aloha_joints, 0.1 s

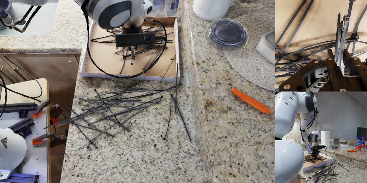R joints 20 24 7 -114 2 142 -55, 557 289 49, 2 9 -100, -99 17 0, 21. Camera 445 -244 705, 11 44 -89, 97 -25 -1
[0.341, 0.421, 0.126, -1.986, 0.028, 2.478, -0.958, 0.24]

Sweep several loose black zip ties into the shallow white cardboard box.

[0.349, 0.407, 0.119, -1.984, 0.015, 2.459, -0.945, 0.60]
